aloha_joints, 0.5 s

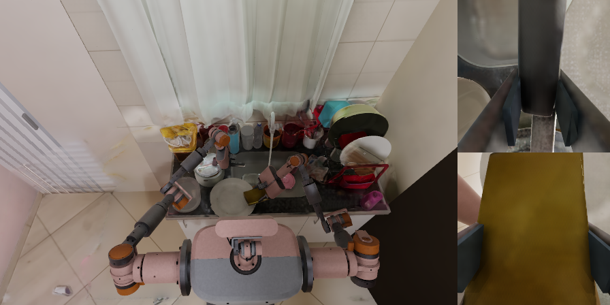R joints 136 -82 -112 -73 63 108 -75, 418 -101 196, -21 58 -79, 94 33 0, 64. L joints -145 -105 136 -53 -40 93 48, 587 44 229, -2 -22 -98, -99 11 0, 22. Camera -173 28 1504, 55 1 -84, -2 -100 -3
[-2.527, -1.831, 2.378, -0.929, -0.689, 1.630, 0.842, 0.28, 2.369, -1.440, -1.950, -1.269, 1.093, 1.891, -1.308, 0.81]

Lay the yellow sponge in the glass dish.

[-2.560, -1.804, 2.469, -0.907, -0.776, 1.590, 0.811, 0.00, 2.344, -1.555, -1.984, -1.294, 0.993, 1.791, -1.161, 0.56]
